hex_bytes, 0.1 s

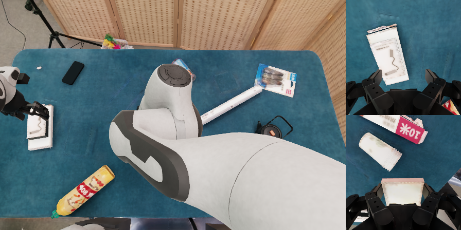R -86 685 193, -28 95 -12, 37 -1 -93, 74. L -480 739 279, 8 99 -8, 100 -8 -4, 85. Camera 853, 1 93 37, 100 -1 0

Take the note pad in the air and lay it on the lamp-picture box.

7A37A381D8008008009807E28B47AC7CF88590500A
